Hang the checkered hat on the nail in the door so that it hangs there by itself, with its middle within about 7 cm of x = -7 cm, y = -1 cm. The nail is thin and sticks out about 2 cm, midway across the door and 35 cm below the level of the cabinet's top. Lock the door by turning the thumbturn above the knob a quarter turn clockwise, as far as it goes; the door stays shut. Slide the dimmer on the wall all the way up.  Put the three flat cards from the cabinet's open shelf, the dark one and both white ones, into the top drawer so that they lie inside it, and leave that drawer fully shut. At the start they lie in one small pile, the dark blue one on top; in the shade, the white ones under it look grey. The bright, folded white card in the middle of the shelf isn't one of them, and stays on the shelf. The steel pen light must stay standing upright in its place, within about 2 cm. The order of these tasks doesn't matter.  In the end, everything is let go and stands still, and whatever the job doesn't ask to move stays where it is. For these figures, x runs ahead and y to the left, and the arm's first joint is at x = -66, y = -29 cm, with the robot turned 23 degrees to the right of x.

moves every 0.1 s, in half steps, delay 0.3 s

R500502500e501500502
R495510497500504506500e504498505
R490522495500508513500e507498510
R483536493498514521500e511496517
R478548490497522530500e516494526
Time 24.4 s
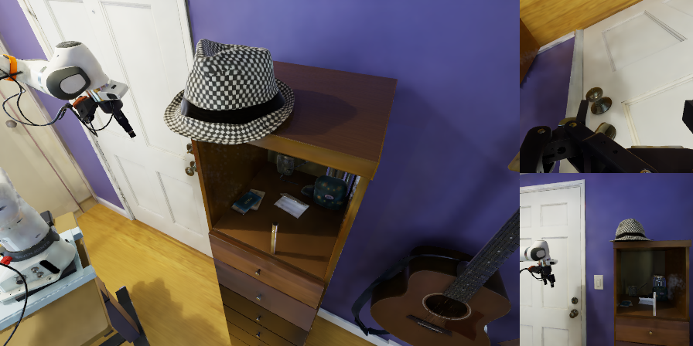C540 R370626467512597521438490578088e304531354

R473558487496528537500e520492534
R468564484495534545500e525492541
R461570487495538552500e530492545
R451572490494542558500e536492550
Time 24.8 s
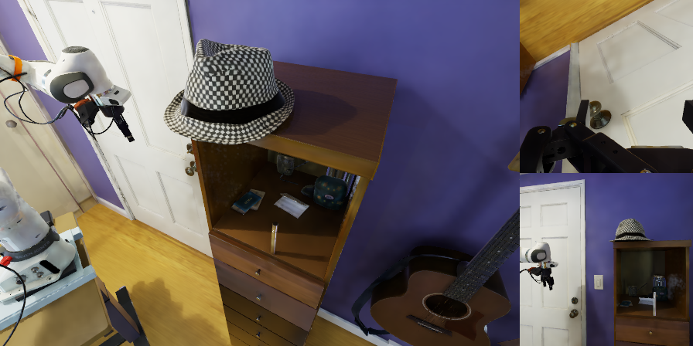C540 R367632466501598520446484582088e306531357

R444570496494548562500e541494553
R438566502495552566500e546494555
R434560509494554571500e551496558
R434552518495558575500e557498558
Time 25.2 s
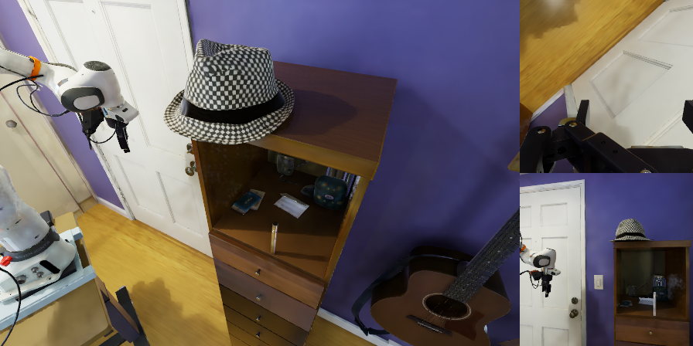C540 R360643464478595520469473591088e310530363

R437542527496562578500e561502559
R444530538499566582500e567504557
R454520547500568584500e573508555
R469508555502570585500e578512552
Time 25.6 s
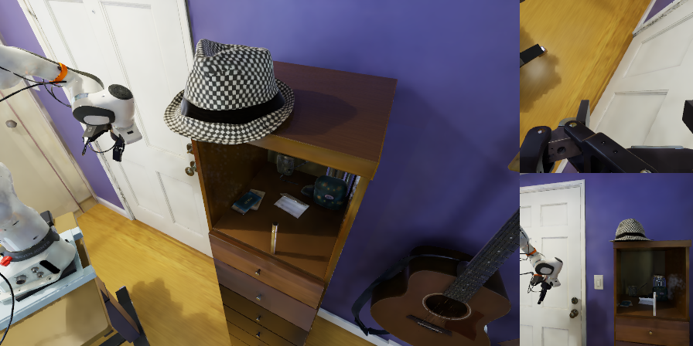C540 R348652466449580531511470595088e319530371

R485500563502572585500e581516549
R506492569505574586500e585518546
R528488571508576583500e587522541
R548488571510576583500e588526536
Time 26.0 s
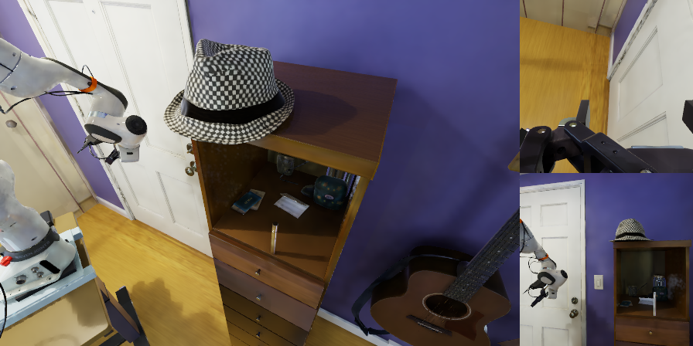C540 R343654473436558550549479585088e328531378

R570488567511576580500e590530529
R592488558513578578500e591532525
R610492548514578575500e589534517
R622498537515578571500e586536514
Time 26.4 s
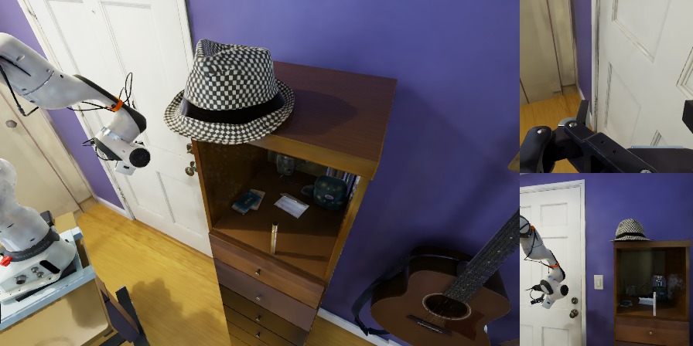C540 R347653483444530577581502559088e340534383

R630506524515576564500e584538508
R636514507516574560500e580540503
R638520494517572556500e575540500
R636526480515570552500e570540498
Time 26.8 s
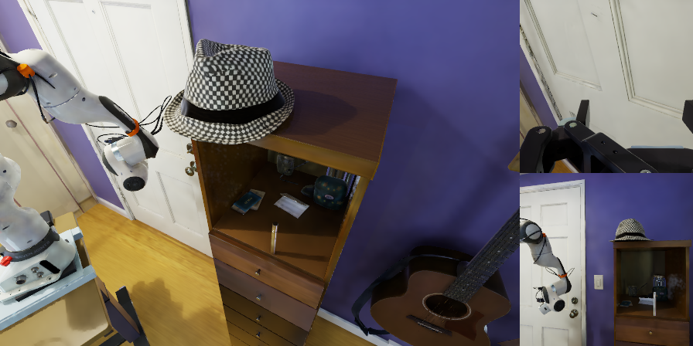C540 R367654490477508597593532519088e353539386

R631532469514566546500e565538495
R620534460512560540500e560536492
R608534455513556536500e553534490
R594532453512550532500e547530490
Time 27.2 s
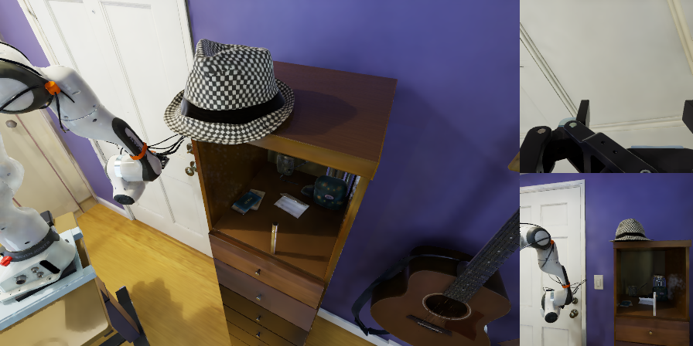C540 R385658489508501600586551493088e362544387

R580530453510544526500e539528490
R565526458509536522500e533522490
R550518466507528517500e524516491
R534508475508520512500e516510491
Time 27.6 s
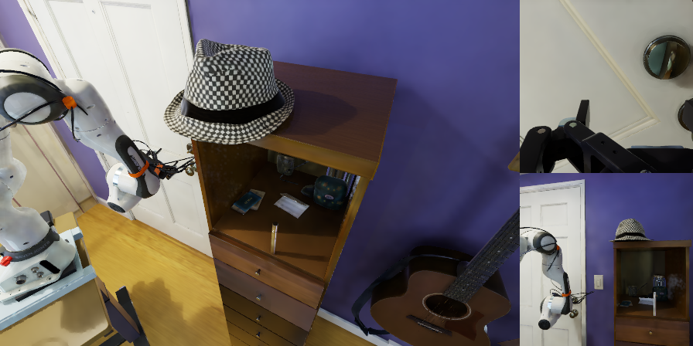C540 R401665482535501594572564472088e369549386

R521500485507512508500e508506493
R512494490506508507500
R508492493506506505500
R508492493506506505500
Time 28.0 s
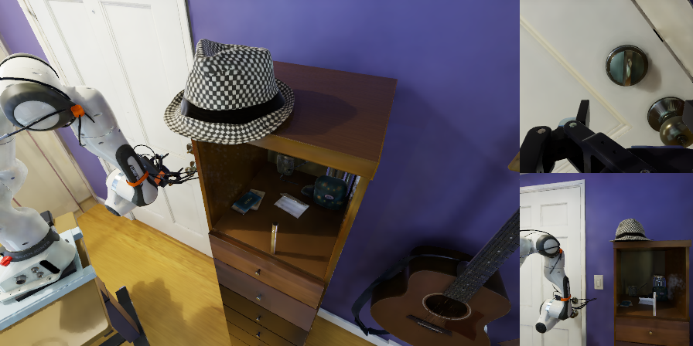C540 R405668479543501590566567467088e372551386

R508492493506504505500
R507492494504504505500
R505494494503504503500
R503494495
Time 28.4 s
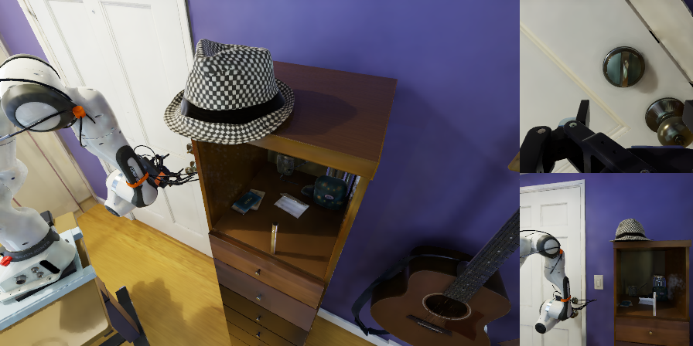C540 R406667478544501590566568467088e373551386

R501496498
hold
hold
hold
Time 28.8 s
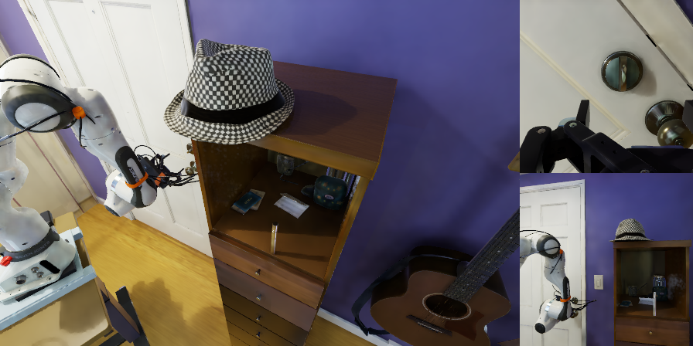C540 R406667478545500589564569467088e373551385

hold
R512496526500500500473
R526494553499500498473
R527496555499498498475
R530502566498498499460
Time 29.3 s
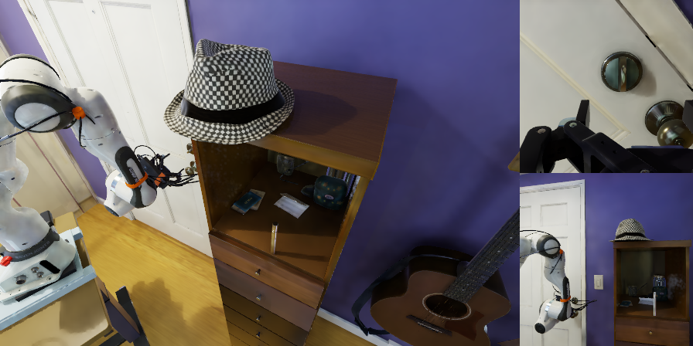C540 R406667478546500589564570467085e373551385

R530510566496498501468
R528516567494498502476e526526509
R522518558494496502485e528528504
R521518550496498501495
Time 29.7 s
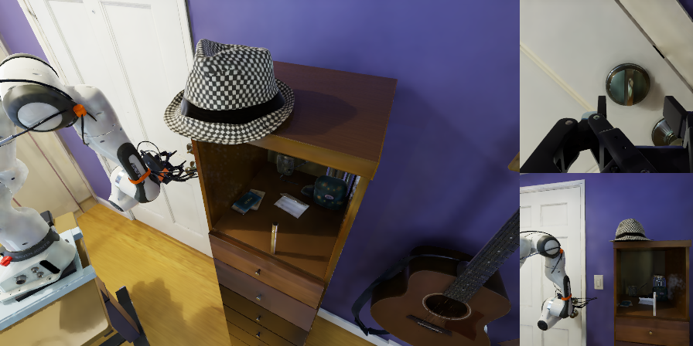C540 R410664484546498589565569468048e373552386

R524520539
R522522533
R518522526493500498500
R516522526493500498500e529526491
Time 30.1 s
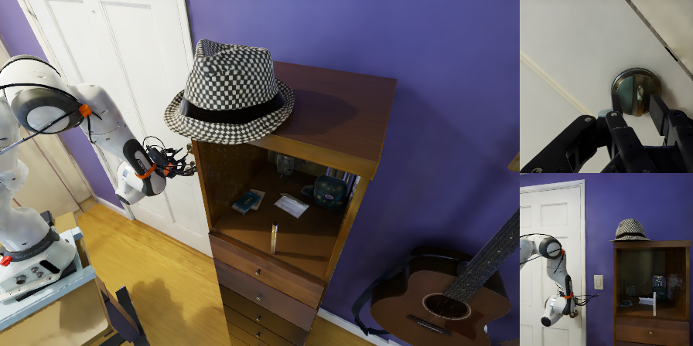C540 R413663491545498589564570469033e374553387

R514520527493500498500e528526489
R514518527493500498500
R516520526494500495500
R513520523494498495500
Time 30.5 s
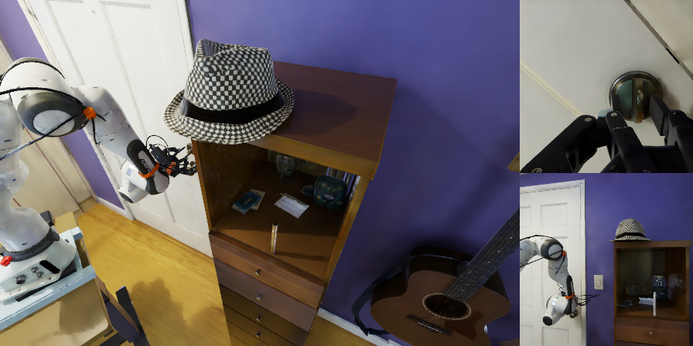C540 R414663494545499589563571469033e376555387

R510520520493498496500
R507520515493498496500e521520494
R506518513493498496467e519518492
R505518511493498496467
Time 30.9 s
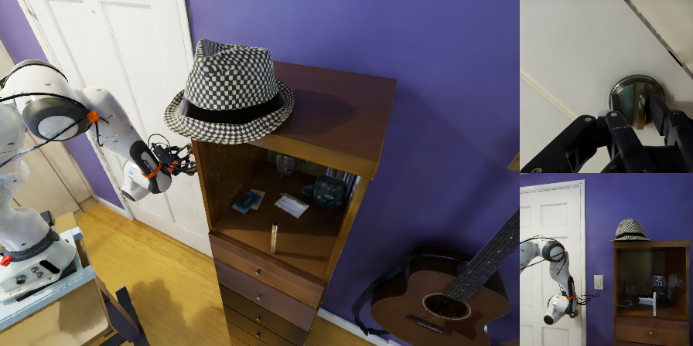C540 R415664496546498589563571469033e378556386

R505518511494498495469
R503516510495498497479
R497508511497496497489
R497508511498496499490
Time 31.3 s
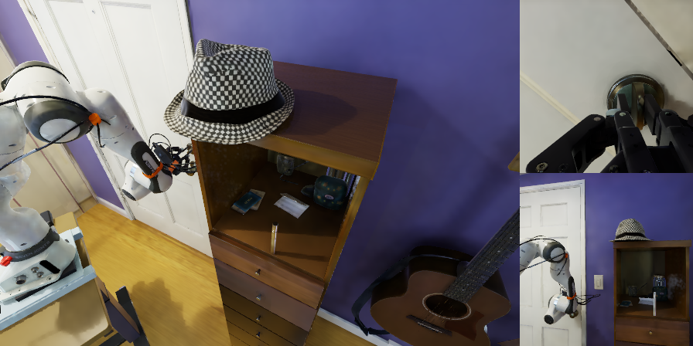C540 R416665496546500589563570467010e379557385

R497508511498496499490
R497508511499496498490
R497508511
R497508511
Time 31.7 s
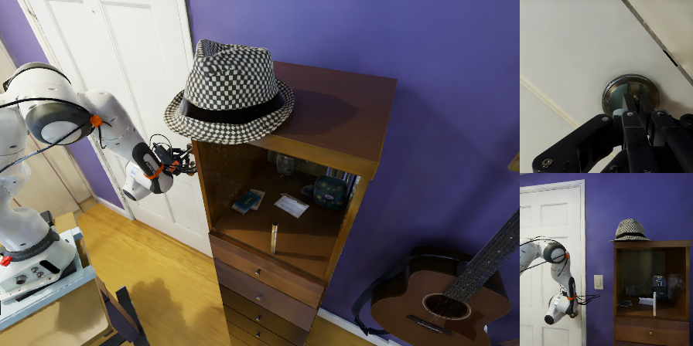C540 R417665496547500589563570467010e380558383

R497508511
R497508511
R497508511517496535490
R497508511536496571490
R497508511552496605490
R495506512564496623490
R495504512568496630490e554556430
R493502512571496633490e556564423
R493500512569496627490
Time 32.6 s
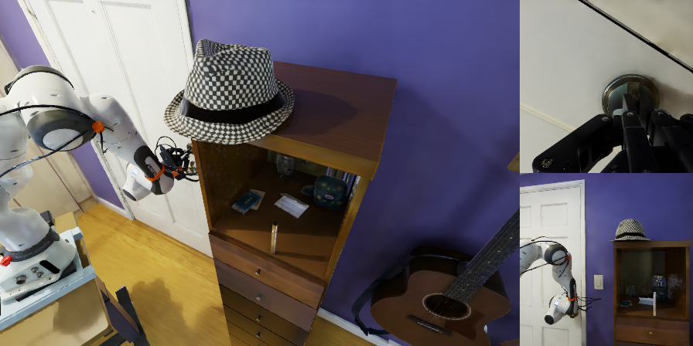C540 R417666496547501588530594483010e383561379

R493496512565498620490
R493494512558498602490
R493492512548498584490
R495490512541498567490
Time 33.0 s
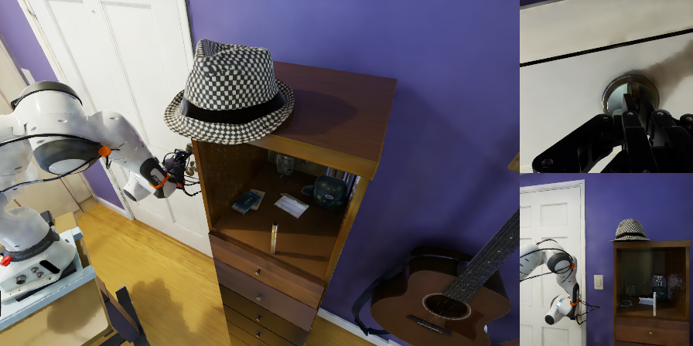C540 R417667495546502589467593515010e390568369

R495488512533498555490
R497486511524498537490
R500500500500500500490
R500500500500500500490
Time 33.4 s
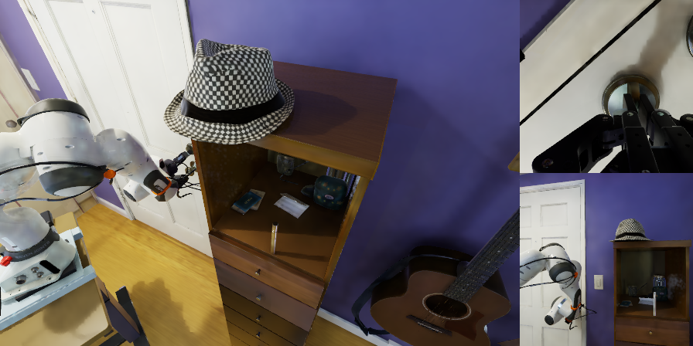C540 R417667496546502589435569532011e394575362

hold
hold
hold
R500500500500500500519
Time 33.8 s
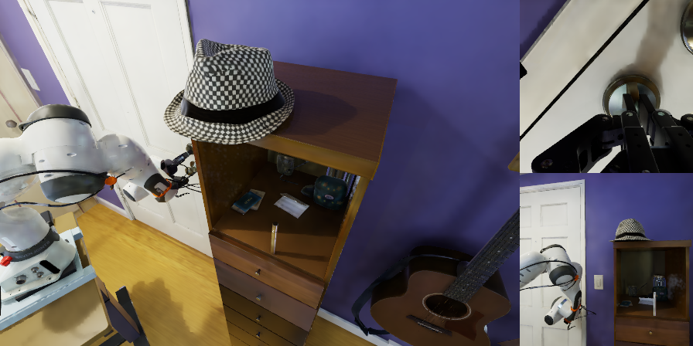C540 R417667496547502588434568533011e394576361

R500500500500500500519
R500500500500500500519
R498500501501500502512
R496502499
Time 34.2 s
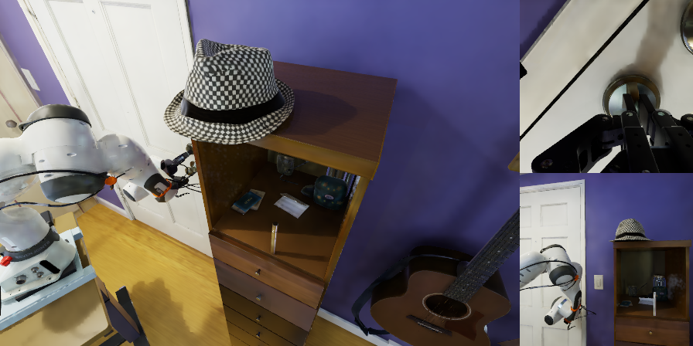C540 R417667496547502588434568533018e394576361

R496502499
R497502497
hold
hold
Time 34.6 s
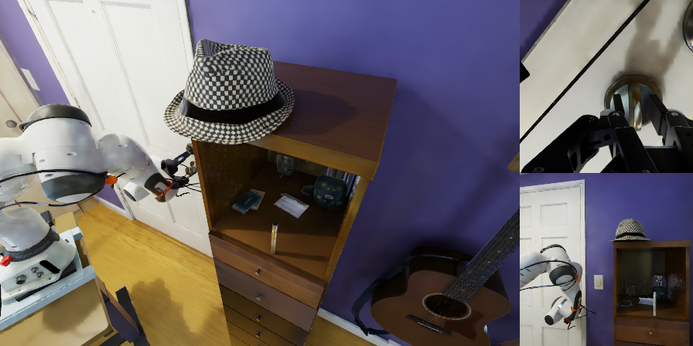C540 R417667496547502588434567533030e394576361

hold
R497500497
R495502497
R493502490
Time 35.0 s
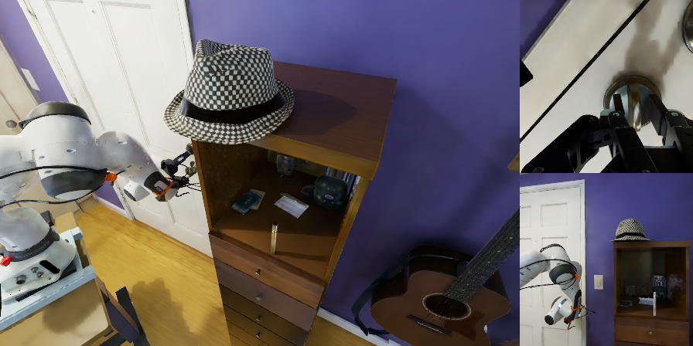C540 R417667496547502588434567533030e394575362

R490500480
R478496448
R469490417499500498500
R490468390492500481492
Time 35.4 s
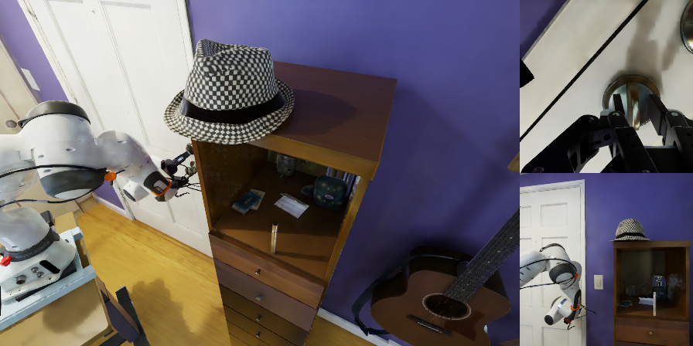C540 R416668495547503588434567533030e393574361

R515448376485498465492
R554424394475496445488
R577410416469492432495
R589400440463490425491
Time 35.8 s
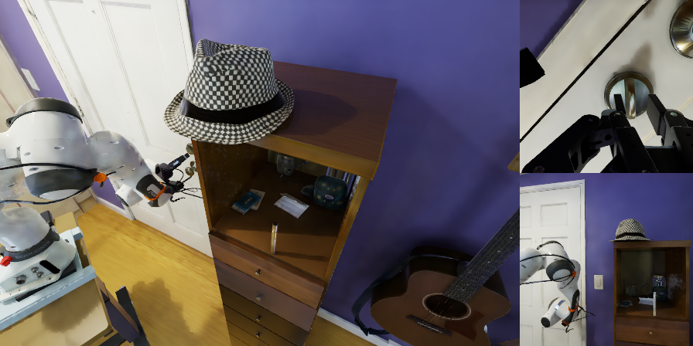C540 R415667483548503587437571532021e389568357

R589402455461488424495
R592408460456488423490
R596412459456490423495
R607418462457492425490
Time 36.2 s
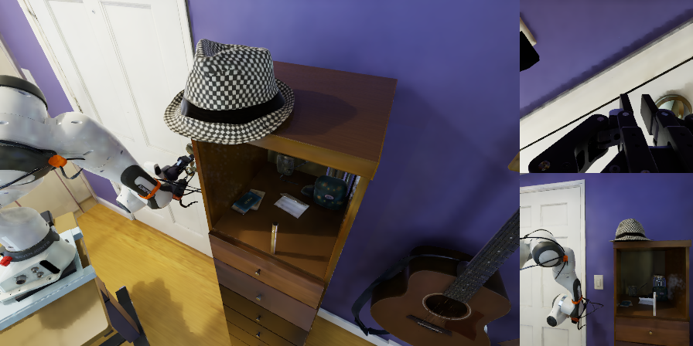C540 R430654471549500587463591521011e378554354

R616426463457494425495
R617444486463494440495
R615462507471496452500
R598484527478496467500
